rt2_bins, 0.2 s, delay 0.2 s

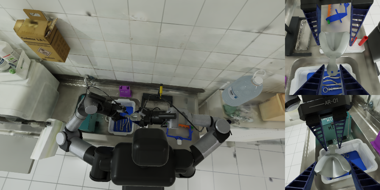R 273 67 354, 12 88 -46, 97 -21 -15, 67. L 282 120 342, -9 -73 -67, -99 11 1, 33. Camera 53 12 1326, 37 0 -93, 2 -100 1

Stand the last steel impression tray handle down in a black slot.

0 128 128 128 128 128 128 193 129 143 143 128 128 127 172
